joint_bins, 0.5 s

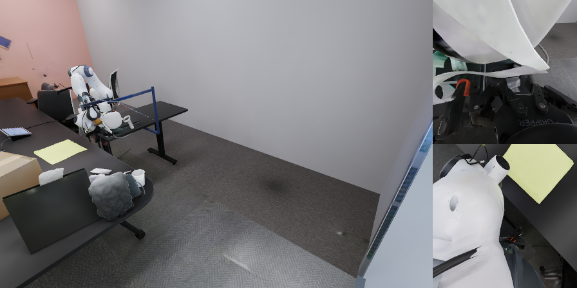R joints 24 25 15 -146 33 131 15, 137 266 20, -71 5 -70, 8 100 0, 56. Camera 995 2443 1024, -67 -57 -47, -65 76 0

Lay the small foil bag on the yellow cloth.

128 135 128 130 128 133 126 165
